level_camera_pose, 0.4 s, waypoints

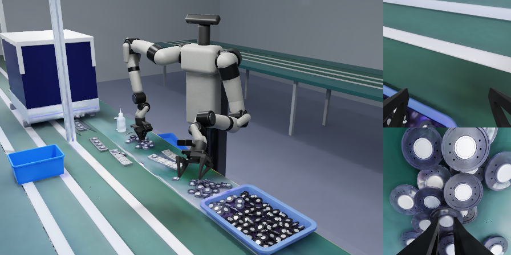R -285 803 2004, 4 100 -3, -83 2 -56, 16. L -7 640 1240, -29 67 -68, -81 20 54, 89. Base. Camera 825, 0 34 94, 100 0 0
R429701751504600497417502444016 L498660560471567432419520554089 B500500500

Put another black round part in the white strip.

R429700751504600497417502444006 L498660560472567432419521554089
